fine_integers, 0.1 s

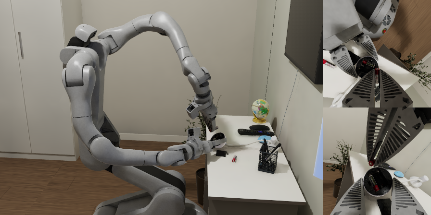R 323 105 41, 57 81 -17, 79 -47 39, 86. L 295 122 101, 23 40 -89, -57 80 21, 12. Base. Camera 183 -1549 817, -8 94 -34, 100 8 0
32323,10492,4093,-16788,-13657,-17565,8642,29533,12186,10081,-7779,26476,4624,1179,0,0,0

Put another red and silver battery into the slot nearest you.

32314,10494,4090,-16805,-13660,-17549,7805,29263,11737,10034,-7589,26491,4858,0,-2,24,0
